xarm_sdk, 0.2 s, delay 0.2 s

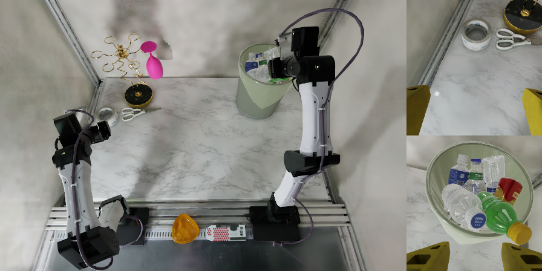R 428 -286 415, 75 -2 -66, 14 -97 19, 42. L 273 403 251, 74 23 -63, 30 -96 0, 82. Camera -166 -6 965, 50 -1 -87, -1 -100 1
right.set_servo_cartesian([427.7, -286.0, 415.4, 164.1, -46.3, 20.1])
right.set_gripper_position(381)
left.set_servo_cartesian([272.9, 402.9, 251.4, 179.9, -50.8, 17.3])
left.set_gripper_position(745)

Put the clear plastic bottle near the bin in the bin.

right.set_servo_cartesian([442.7, -293.6, 424.9, 177.3, -52.3, 2.8])
right.set_gripper_position(380)
left.set_servo_cartesian([272.9, 402.8, 251.4, 179.9, -50.8, 17.2])
left.set_gripper_position(750)
